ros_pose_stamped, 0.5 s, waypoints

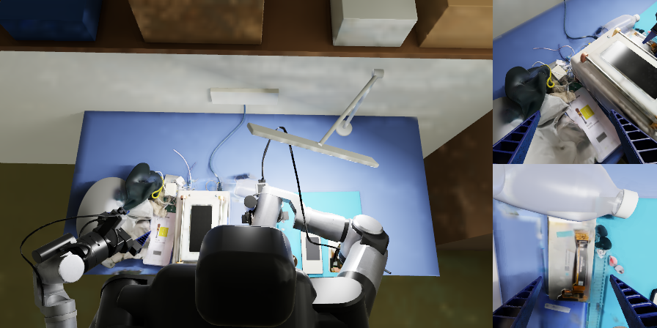R 279 -86 49, 14 1 -99, 10 -100 0, 89. L 234 309 200, 56 -47 -68, -64 -77 0, 94. Camera 50 -23 1340, 32 0 -95, 2 -100 0
right_pose: {position: {x: 0.2795, y: -0.0864, z: 0.0491}, orientation: {x: -0.996, y: -0.049, z: -0.072, w: 0.003}}
right_gripper: {position: 0.0892}
left_pose: {position: {x: 0.2341, y: 0.3092, z: 0.2001}, orientation: {x: 0.861, y: -0.313, z: 0.377, w: 0.137}}
left_gripper: {position: 0.0937}

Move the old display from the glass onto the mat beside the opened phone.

right_pose: {position: {x: 0.2817, y: -0.0717, z: 0.0513}, orientation: {x: -0.996, y: -0.013, z: -0.084, w: 0.002}}
right_gripper: {position: 0.0896}
left_pose: {position: {x: 0.2340, y: 0.3090, z: 0.2002}, orientation: {x: 0.861, y: -0.313, z: 0.378, w: 0.137}}
left_gripper: {position: 0.0926}
